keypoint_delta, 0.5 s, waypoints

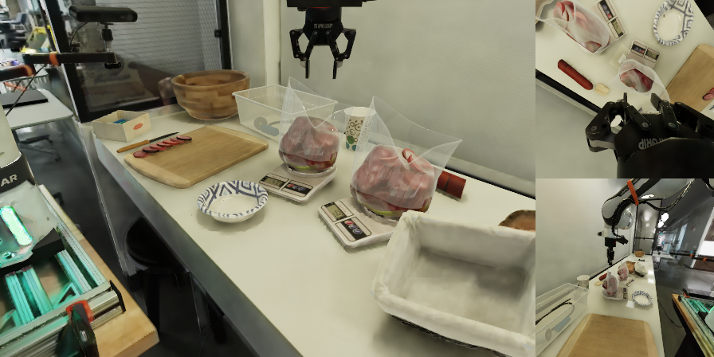R 116 161 801, 1 100 2, -97 0 25, 58. Camera 416, -2 47 88, 100 3 0

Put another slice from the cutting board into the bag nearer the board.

R334502581489502495504498513
